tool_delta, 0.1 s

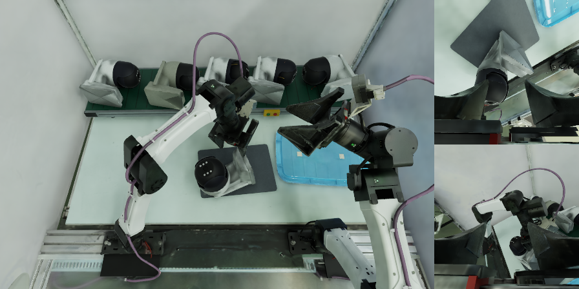R 147 487 351, -86 -25 44, 35 32 88, 86. L 33 756 433, 27 96 7, 84 -20 -50, 75. Camera 951, -2 86 51, 100 2 0

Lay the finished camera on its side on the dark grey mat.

R500500500500500500501 L502510502503495466501
